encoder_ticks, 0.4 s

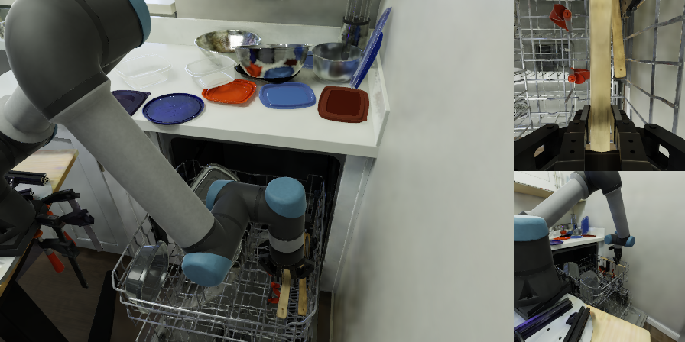R joints -200 -39 97 -151 -89 -95, 660 -98 -198, 6 0 -100, 96 -27 6, 19. Camera 564 -537 521, 4 76 -65, 100 -6 -1
-232,1601,3150,333,1037,968,19

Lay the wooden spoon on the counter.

-227,1569,3151,367,1031,972,0
